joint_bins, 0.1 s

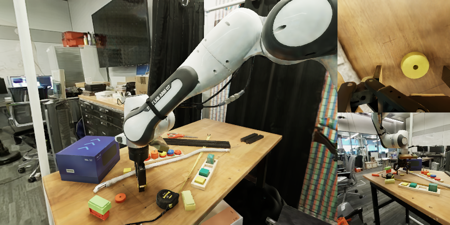R joints 11 25 6 -110 0 136 -47, 599 187 8, 0 2 -100, -89 45 1, 82. Camera 115 474 432, 71 -66 -25, -68 -73 -3

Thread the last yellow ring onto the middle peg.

128 128 128 128 128 128 128 255
